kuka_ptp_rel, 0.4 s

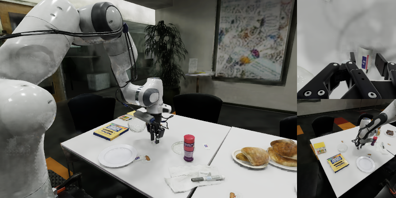R joints 8 42 -6 -108 8 148 16, 614 18 23, -4 0 -100, 34 94 -1, 40. Camera -108 -440 509, 79 54 -28, 56 -83 -3

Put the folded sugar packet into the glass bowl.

PTP_REL {A1 -0.15, A2 0.86, A3 0.16, A4 0.36, A5 0.02, A6 0.50, A7 -0.02}
GRIP(39.3)
